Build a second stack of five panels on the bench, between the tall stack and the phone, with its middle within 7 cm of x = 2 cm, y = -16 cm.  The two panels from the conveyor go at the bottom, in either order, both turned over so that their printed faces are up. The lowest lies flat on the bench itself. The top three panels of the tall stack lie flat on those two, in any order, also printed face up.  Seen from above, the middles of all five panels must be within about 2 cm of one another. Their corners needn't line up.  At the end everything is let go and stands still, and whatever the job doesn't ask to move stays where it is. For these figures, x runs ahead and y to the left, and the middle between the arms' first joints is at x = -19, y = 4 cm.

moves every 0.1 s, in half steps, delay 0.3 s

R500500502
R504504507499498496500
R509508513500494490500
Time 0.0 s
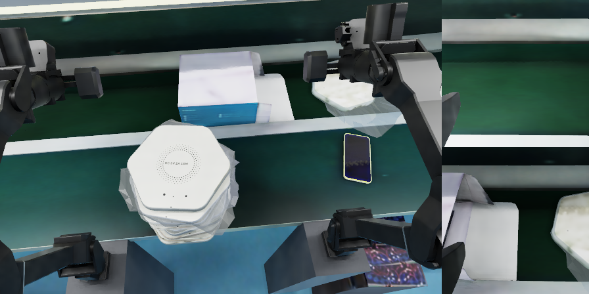C559 R568616381492563578599500511087 L415620366491563577599501511087

R512510520499492484500
R518516527498490480500
R523520532497486476500
R528524535497484474500
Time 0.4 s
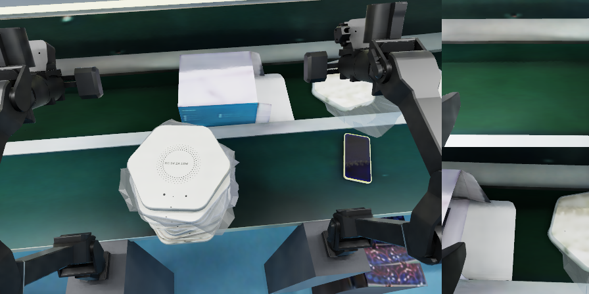C559 R569617383492564577599496513086 L415620366491563577599501511087

R530530539494482473500
R535534542494480469500
R541538543493478467500
R546542544493476467500
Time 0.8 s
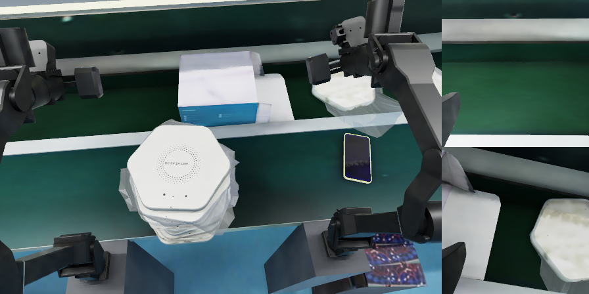C559 R573622389495567574595481523086 L415620366491563577599501511087

R550544543493474465500
R551548543491474465500
R555552542491472465500
R557554539491472467500
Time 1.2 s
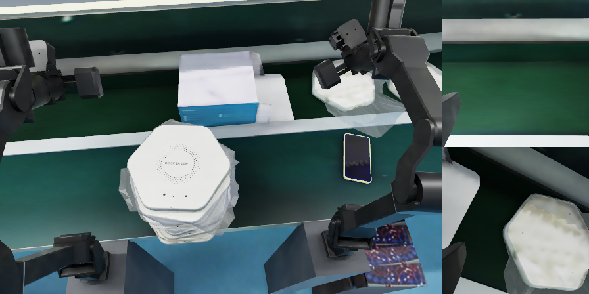C559 R581630398499571570584463539086 L415620366491563577599501511087

R560556535489470467500
R561558530490470469500
R560560527490472471500
R560560523491472473500
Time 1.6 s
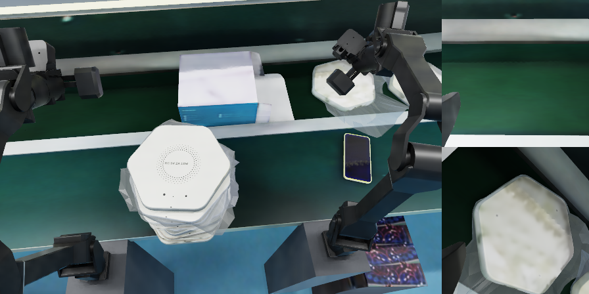C559 R590640405502575566567450555086 L415620366491563577599501511087

R557558519491472475500
R552556516491472477500
R549554512492474479500
R546548507492478481500
